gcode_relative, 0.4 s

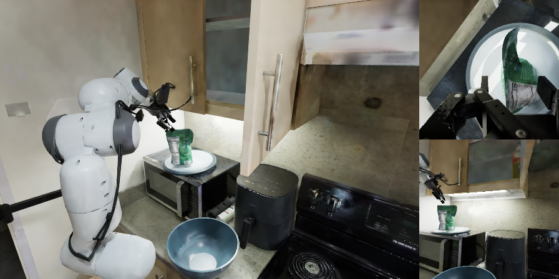R 548 300 517, 62 -22 -75, -70 -58 -42, 60. Camera -225 -515 836, 75 57 -33, 61 -79 0

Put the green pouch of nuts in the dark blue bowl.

G91 G1 X1.9 Y4.0 Z1.3 A1.1 B2.6 C0.9 S59.9
